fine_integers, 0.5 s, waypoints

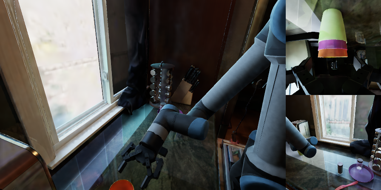R 398 276 133, 16 90 -41, -98 18 0, 85. Camera 240 528 551, 39 -83 -40, -90 -43 1
39805,27635,13270,-13561,16220,8749,8472

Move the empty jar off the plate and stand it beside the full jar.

40391,20523,18458,-14480,16698,8002,8498
